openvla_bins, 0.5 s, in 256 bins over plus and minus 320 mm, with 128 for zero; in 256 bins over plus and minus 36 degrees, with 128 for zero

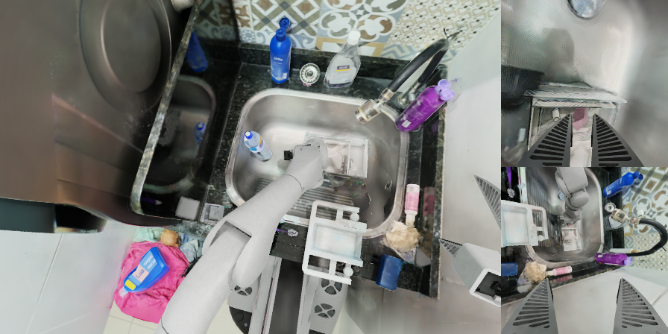R 374 80 450, 18 -34 92, 18 -91 -37, 119. L 251 -57 1000, 28 -9 95, -5 -100 -8, 34. Camera 1027, -11 -26 -96

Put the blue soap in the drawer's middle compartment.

128 128 128 128 128 128 253 128 126 119 128 128 128 76
